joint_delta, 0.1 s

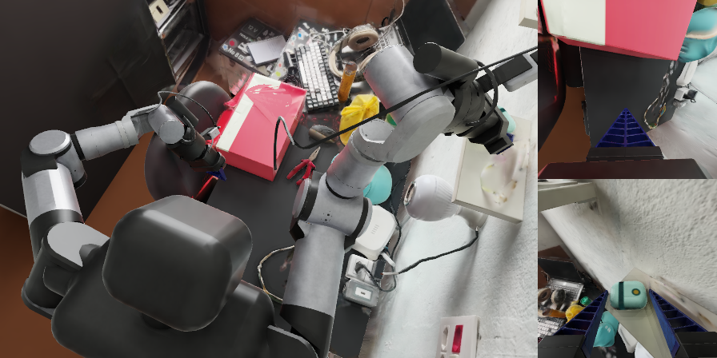R joints -100 -14 -30 -80 56 107 -86, 517 -403 617, 56 -67 -48, -76 -65 2, 75. L joints -56 64 -56 -89 101 59 54, 399 149 131, 7 -50 -87, 13 -86 50, 0. Camera 32 -161 1138, 38 16 -91, 39 -92 0

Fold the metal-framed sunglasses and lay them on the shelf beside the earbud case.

R484504527489510506475501
